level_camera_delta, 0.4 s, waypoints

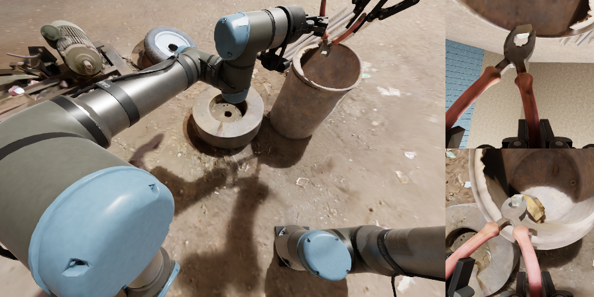R 323 229 447, -13 98 11, 75 17 -64, 16. L 262 250 505, 82 19 53, -57 19 80, 14. Camera 747, -2 90 43, 100 2 0

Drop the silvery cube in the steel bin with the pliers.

R504500501500499500501 L506500499500500499486
